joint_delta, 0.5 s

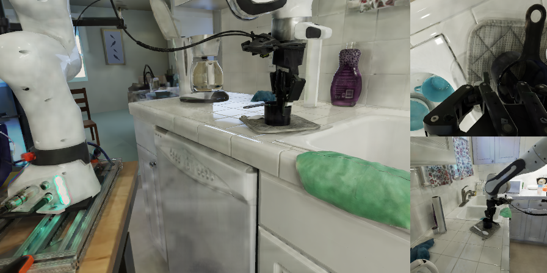R joints -1 8 -2 -121 8 129 -10, 564 -12 58, 0 10 -99, -5 99 10, 26. Camera 271 -630 185, 13 95 -29, 99 -14 -5

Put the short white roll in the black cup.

R534466536512501520637507
